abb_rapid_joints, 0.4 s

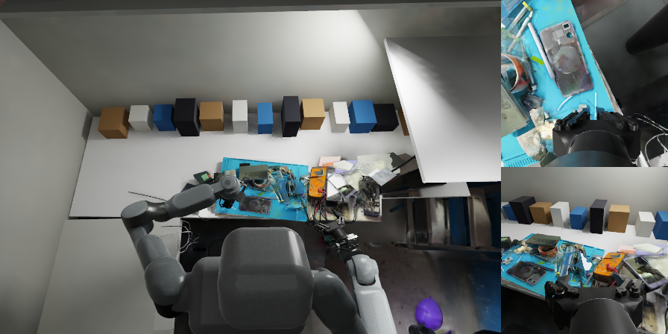R joints 42 -61 -106 139 42 -19 -18, 295 -324 206, 79 24 -57, 28 -96 -2, 89. L joints 6 -55 51 -103 30 38 85, 375 83 69, 1 -1 -100, -88 47 -1, 13. Camera 26 -20 1382, 39 0 -92, -2 -100 -1
T_ROB_R: MoveAbsJ [42.5,-61.4,-105.9,138.8,41.9,-18.8,-17.7], vmax, fine, tool0;
T_ROB_R: g_MoveTo 89.4;
T_ROB_L: MoveAbsJ [5.6,-55.4,50.9,-103.0,30.3,38.2,85.2], vmax, fine, tool0;
T_ROB_L: g_MoveTo 13.0;

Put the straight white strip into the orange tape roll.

T_ROB_L: MoveAbsJ [5.6,-55.3,51.2,-103.0,30.3,38.2,85.2], vmax, fine, tool0;
T_ROB_L: g_MoveTo 12.4;
